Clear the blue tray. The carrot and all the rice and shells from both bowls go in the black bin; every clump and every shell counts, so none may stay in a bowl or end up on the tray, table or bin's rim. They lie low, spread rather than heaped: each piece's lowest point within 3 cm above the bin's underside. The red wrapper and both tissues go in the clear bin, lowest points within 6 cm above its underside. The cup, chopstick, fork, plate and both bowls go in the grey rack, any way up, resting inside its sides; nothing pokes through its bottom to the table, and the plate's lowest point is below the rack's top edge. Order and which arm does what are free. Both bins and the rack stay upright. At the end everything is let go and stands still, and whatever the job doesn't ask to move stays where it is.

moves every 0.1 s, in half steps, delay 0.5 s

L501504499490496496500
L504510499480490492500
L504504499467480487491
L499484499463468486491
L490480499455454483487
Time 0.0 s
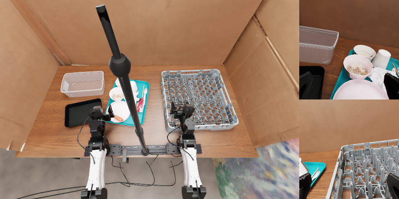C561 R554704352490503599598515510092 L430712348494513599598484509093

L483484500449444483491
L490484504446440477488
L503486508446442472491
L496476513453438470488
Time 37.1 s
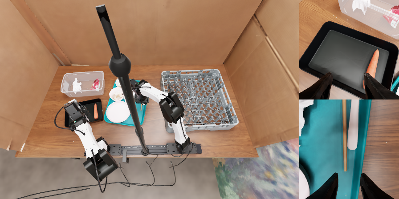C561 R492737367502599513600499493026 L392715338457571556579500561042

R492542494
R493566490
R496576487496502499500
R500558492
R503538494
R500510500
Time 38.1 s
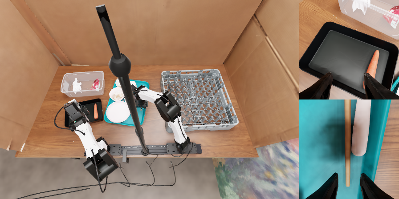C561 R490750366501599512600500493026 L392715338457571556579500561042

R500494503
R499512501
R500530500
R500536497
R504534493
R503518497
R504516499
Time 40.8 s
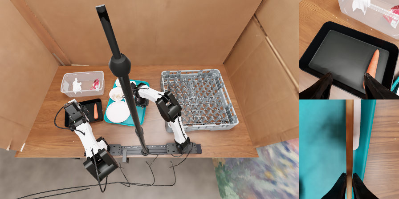C561 R492745365504600508600496493006 L392715338457571556579500561042

R499488507
R504500501
R506504500
R504504501
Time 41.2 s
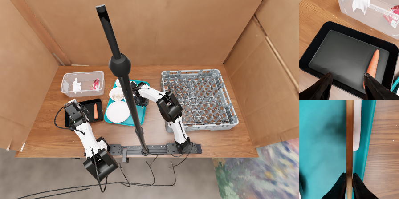C561 R491742366502599510600498493006 L392715338457571556579500561042

R503502500
R503504500
hold
hold
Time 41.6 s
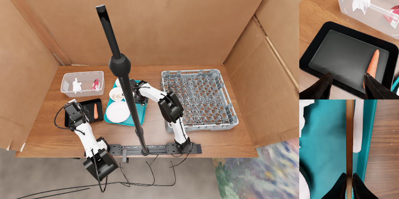C561 R491739368500599513600500493006 L392715338457571556579500561042

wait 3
R521500490496500499494
R541498479492498497494
R575476470490496499494
R595454467492494500494
R609432467492492503494
R616426466490490504494
R622434463489486506494
R626444462487484507494
R629462459486482506494
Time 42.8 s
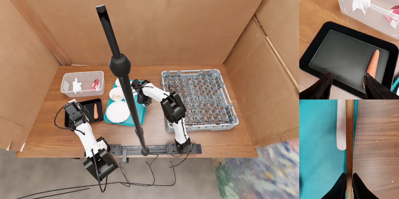C561 R502735366504599510600497493006 L392715338457571556579500561042

R630474457486480506494
R631492456486478506494
R631504456486478509494
R629518459486476509494
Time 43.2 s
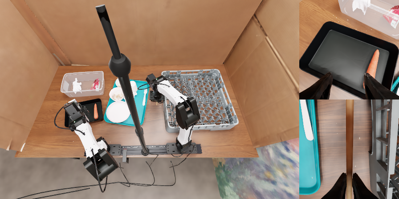C561 R522722363504600508600497493006 L392715338457571556579500561042

R624526463489474509494
R583572470487474510494
R545612477487476510494
R508626480487480510494
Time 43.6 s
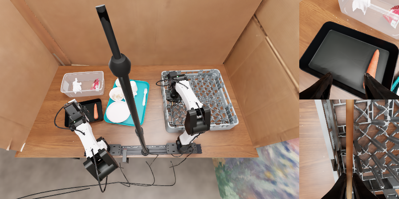C561 R548716358504600504600496494006 L392715338457571556579500561042

R493624476484488510494
R489604475487492510494
R487590476490496510494
R487566479492498509494
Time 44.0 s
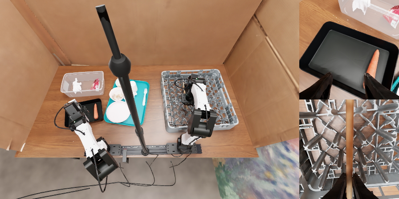C561 R570721354504600500600496499006 L392715338457571556579500561042

R486550480492500509494
R489522489497500508494
R490502496499500507494
R492502494499500507514
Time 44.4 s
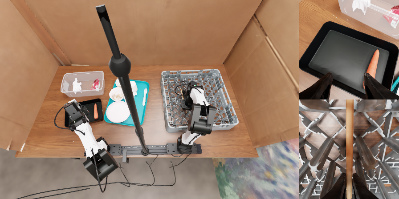C561 R572738353503600499600497505006 L392715338457571556579500561042

R492502497500500506509
R493502499500500506506
R500504497
R500504497
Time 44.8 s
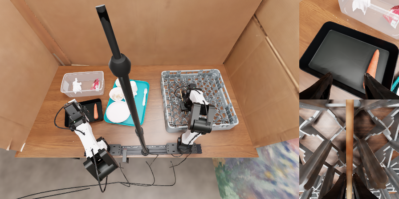C561 R572742353503600499600497506006 L392715338457571556579500561042

R500504497
R499504496
R499504496
R499504496
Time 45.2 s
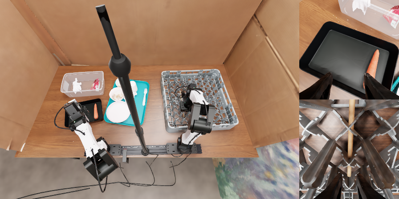C561 R570742353500600499600500506015 L392715338457571556579500561042

R499504496
R499504496
R499504496
R499504496
R499504496
R499502496
R500502497
R500502497
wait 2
R500464503504500499500
R503426508510500496500
R486386523514500497500
R473360544523502497500
R425390567518506499500
R381428579513510499500
R357450587511516497508
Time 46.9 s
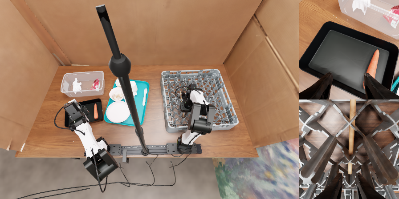C561 R570741350498600496600502505015 L392715338457571556579500561042

R357458587513524496508
R357466589514526500508
R353476591516526504505
R347500591516526507506
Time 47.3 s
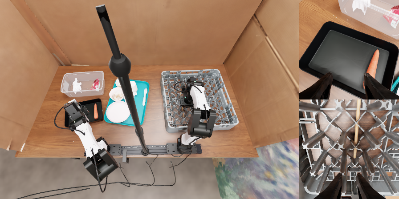C561 R564724355500600500600500507015 L392715338457571556579500561042

R340518592517524506505
R340530589516524504506
R342538585516524504505
R367550560513520504500
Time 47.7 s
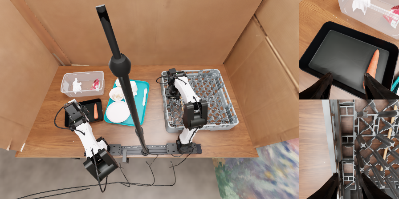C561 R537718370501600505600499502026 L392715338457571556579500561042

R390558537511518503500
R432552509506514500500
R458544494503510497500
R476524493503506500500
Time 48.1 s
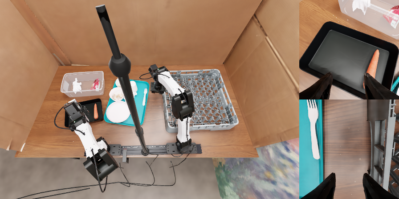C561 R516724381500600509600500496033 L392715338457571556579500561042

R484518493
R486510494
R483504497
R483504497
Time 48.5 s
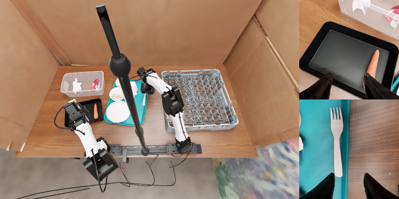C561 R502734386501599511599501489034 L392715338457571556579500561042

R483504497
R484504496
R489504497
R496504499
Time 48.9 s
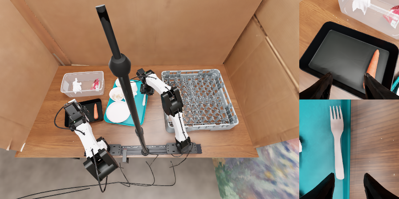C561 R501736386501599511599500487034 L392715338457571556579500561042

R499504501
hold
hold
hold
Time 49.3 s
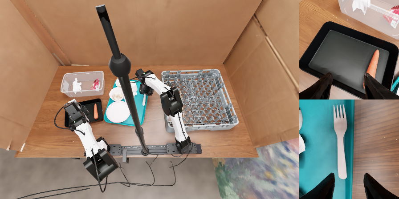C561 R499736385501599512599501487034 L392715338457571556579500561042

R500496503
R500496503
R499496501
R499496501
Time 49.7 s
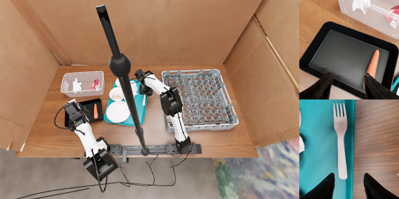C561 R499737385502599512599500487034 L392715338457571556579500561042

R499496501
R503498523501498499500
R506498542500496497500
R497520559503496497493
R493542569506496500493
R496570535500498497500
R496584504497500497500
R499562487
R504546479493502496500
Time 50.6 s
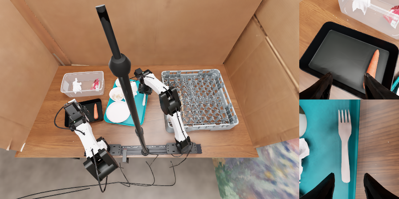C561 R497738390501599513599500489032 L392715338457571556579500561042

R501526482494502497500
R499514484
R500512486
R503512489
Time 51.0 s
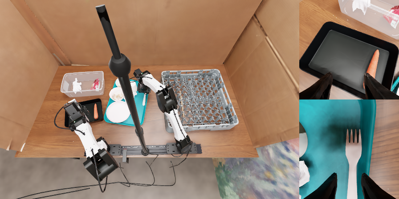C561 R495747395501599515599501489028 L392715338457571556579500561042

R504512490
R506512489
R506528489
R506546486
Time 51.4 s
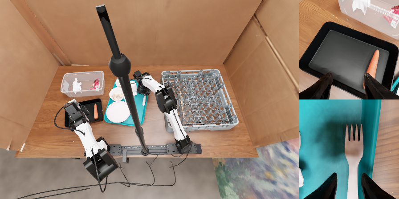C561 R495750394501599514599500489028 L392715338457571556579500561042

R506548486
R507544484494500497500
R504524490
R506516489
R508514489494500497472
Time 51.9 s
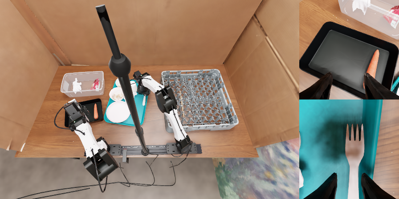C561 R494751394501599515599501489028 L392715338457571556579500561042

R508514489494500497472
R508514489494500497488
R508514489494500497488
R508514489494500497488
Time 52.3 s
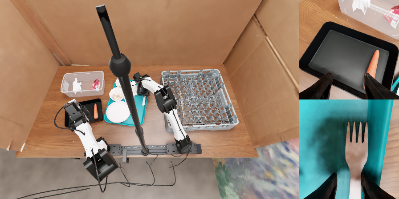C561 R494754394500599515599501489028 L392715338457571556579500561042

R501492490
R493470493
R486450497
R470432513504500504490
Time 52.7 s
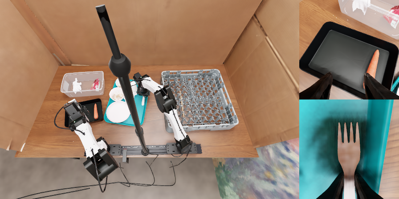C561 R494754394501599515599501489012 L392715338457571556579500561042

R480416525510500507490
R494408534511500508490
R500432528510502507490
R496450527510500507490
R499464524508500506490
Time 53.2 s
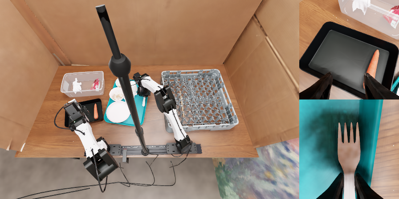C561 R495752391505600509599496489012 L392715338457571556579500561042

R499468521508500506490
R499472521508500506490
R500474520507500507490
R501474518506500506490
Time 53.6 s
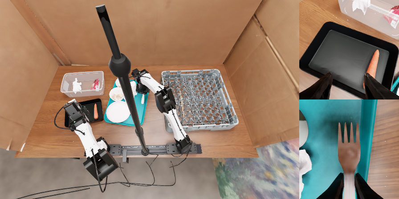C561 R494744392504599510599497489012 L392715338457571556579500561042

R501478513504500504490
R496484507
R496492499
R496492499
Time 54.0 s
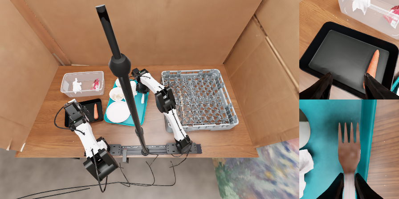C561 R494743392504599510599497489012 L392715338457571556579500561042

R497492497
R496492499
R496492499
R496492499
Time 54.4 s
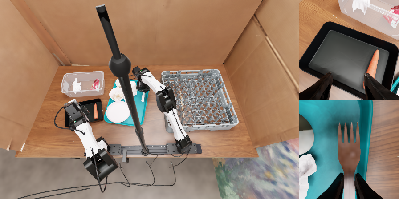C561 R494741394502599512599499489012 L392715338457571556579500561042

R496492499
R497492500
R497494500
R497494500
R497494500
R499494499
R500496500
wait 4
R511500483494500500490
R524500467489498503490
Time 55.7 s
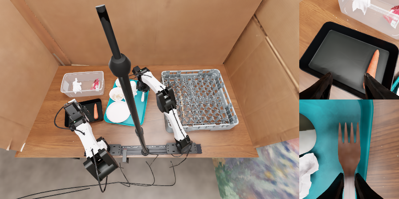C561 R494739395501599513599500489012 L392715338457571556579500561042

R554478455486494503490
R579460452487494501490
R605440452487492501490
R616430449489490500490
R624440443489486500490
R626452439487484501490
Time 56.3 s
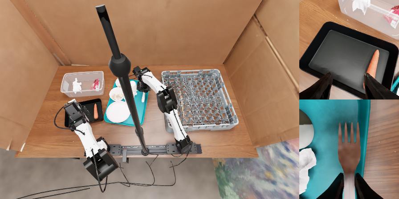C561 R496737390500600509600501490012 L392715338457571556579500561042

R633478432483482500490
R636494432483480500490
R637514430484480499490
R636524432486478500490
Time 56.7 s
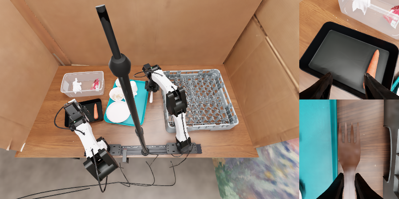C561 R512725384499600506600501491012 L392715338457571556579500561042

R612556445489480500490
R588584460492480500490
R549620470486482500490
R527640470477488500490
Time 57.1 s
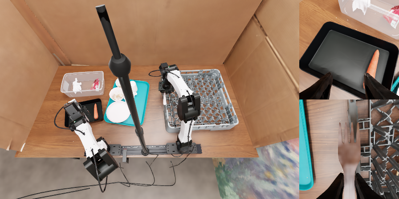C561 R535717374498600502600502496012 L391715338457571556579500561042

R513626473479492501490
R510616470479496501490
R510584473483498500490
R507560479487500501490
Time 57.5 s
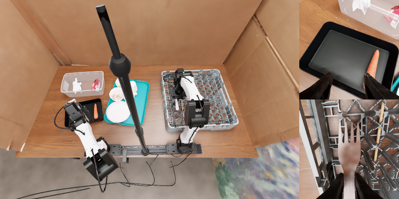C561 R553723367499600501600501501012 L391715338457571556579500561042

R510532487492500497490
R514512489494500494490
R514512489494500494514
R511512491494500497509
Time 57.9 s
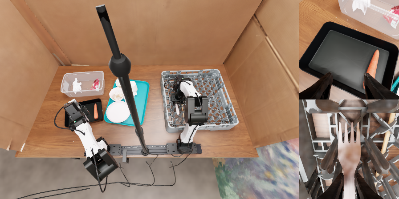C561 R555738366499600498600502506012 L391715338457571556579500561042

R511512491494500497506
R510512493
R511512494
R511512494
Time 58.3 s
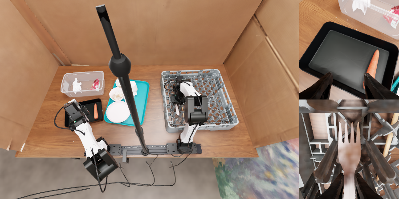C561 R555740366499600498600502506013 L391715338457571556579500561042

R510512493
R508512494
R506512494
R503512494
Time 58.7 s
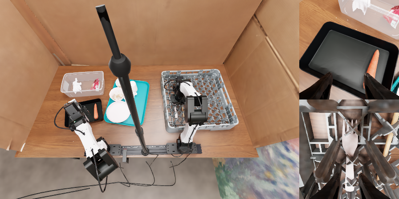C561 R555740366499600498600502506021 L391715338457571556579500561042

R500512494
R500510494
R499506496
R499504496
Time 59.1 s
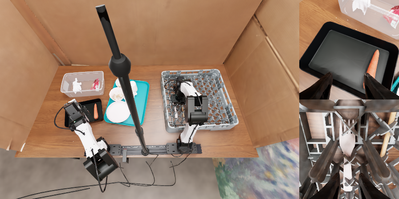C561 R556740366499600498600501506021 L391715338457571556579500561042

R499504496
R499504496
R499504496
R499504496
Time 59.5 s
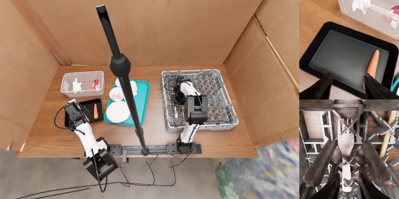C561 R557741365500600497600500506021 L391715338457571556579500561042

R500504497
R500504497
R500504497
R499502496
R499502496
R500462500506500500500
R500424506510500501500
R484386507511500500500
R470356518518498501500
R422380569534490506510
R379414602541482510510
R350434599540476514515
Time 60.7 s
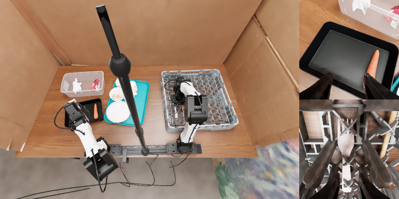C561 R557740365500600495600500506021 L391715338457571556579500561042

R345444594535476515511
R343444589535476518515
R339440591537476520511
R342444591537470520515
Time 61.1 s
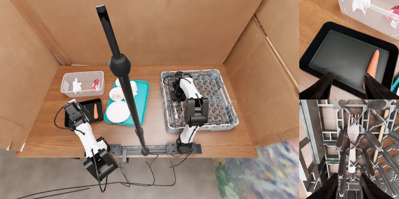C561 R551726366500600496599500510028 L391715338457571556579500561042

R347450594535464521511
R347458594537464517516
R345464591537462514511
R338466584537462514515
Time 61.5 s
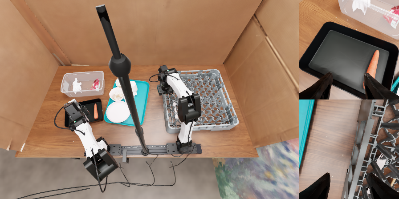C561 R524720381495599513596501529050 L391715338457571556579500561042

R338466581538464515510
R364484563531474514508
R388502544524484513500
R429514520513494510500
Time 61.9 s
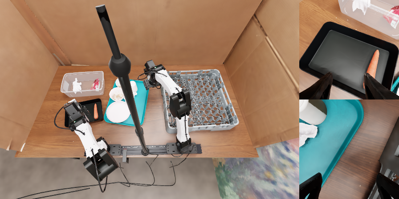C561 R501719395485595526589502545070 L391715338457571556579500561042

R456514507507500507500
R476494504506502506500
R484488504504502504500
R484484504504502504500
